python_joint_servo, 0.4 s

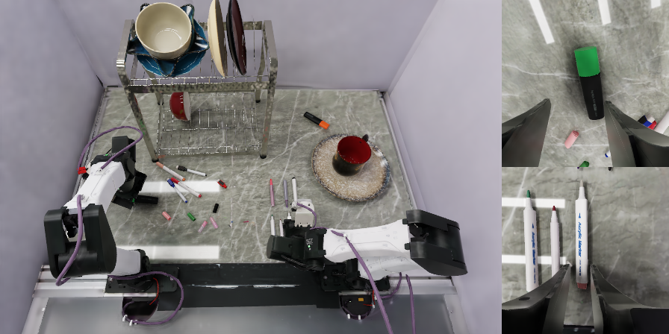R joints 79 73 28 -35 44 75, 123 -133 26, 71 3 -70, 3 -100 -1, 25. L joints 6 80 48 -49 -21 -66, 238 363 63, 12 38 -92, 96 -28 2, 60. Camera -172 20 956, 50 -3 -87, -1 -100 2
right.servo_j([1.374, 1.266, 0.481, -0.605, 0.763, 1.301])
right.gripper.move(0.025)
left.servo_j([0.102, 1.392, 0.845, -0.856, -0.375, -1.149])
left.gripper.move(0.060)

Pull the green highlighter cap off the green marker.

right.servo_j([1.372, 1.256, 0.495, -0.660, 0.752, 1.313])
left.servo_j([0.226, 1.542, 0.881, -0.788, -0.328, -1.177])
